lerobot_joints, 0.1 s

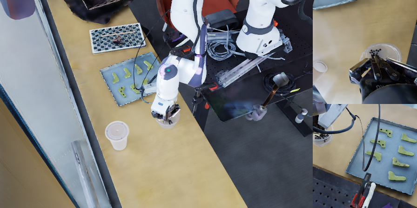R joints 1 51 12 -116 -37 164 -41, 517 166 18, -1 0 -100, -100 7 1, 11. Camera 849 869 1241, -22 -54 -82, -93 38 0
{"j1.pos": 1.2, "j2.pos": 51.1, "j3.pos": 11.7, "j4.pos": -116.3, "j5.pos": -37.3, "j6.pos": 164.0, "j7.pos": -41.2, "grip.pos": 13}

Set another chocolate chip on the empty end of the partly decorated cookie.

{"j1.pos": 1.3, "j2.pos": 51.6, "j3.pos": 11.5, "j4.pos": -115.9, "j5.pos": -37.4, "j6.pos": 164.3, "j7.pos": -41.1, "grip.pos": 14}
